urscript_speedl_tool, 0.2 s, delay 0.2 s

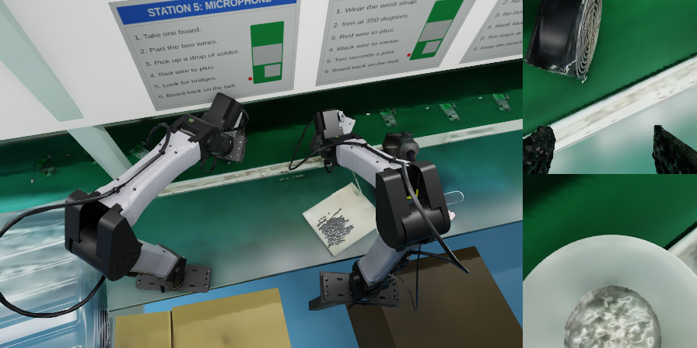R 232 747 508, 30 76 58, 89 -1 -46, 83. L -89 658 436, 11 88 46, 97 0 -24, 61. Camera 824, 0 88 48, 100 0 0

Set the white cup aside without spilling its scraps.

speedl(in_tool([0.104, 0.021, 0.092, -0.17, 0.03, 0.19]), a=5) # right
rq_move(47) # right
speedl(in_tool([0.000, 0.000, 0.000, 0.00, 0.00, 0.00]), a=5) # left
rq_move(93) # left
